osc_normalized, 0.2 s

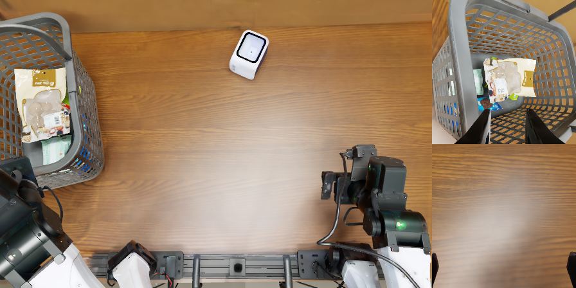R 206 -259 143, 56 0 -83, 1 -100 0, 99. L 179 440 350, 51 65 -56, 73 1 68, 26. Camera 33 34 904, 33 3 -95, -1 -100 -3

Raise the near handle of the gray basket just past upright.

[0.000, 0.000, 0.000, 0.000, 0.000, 0.000, -0.93, -0.116, 0.016, -0.032, -0.130, -0.032, 0.014, 0.75]
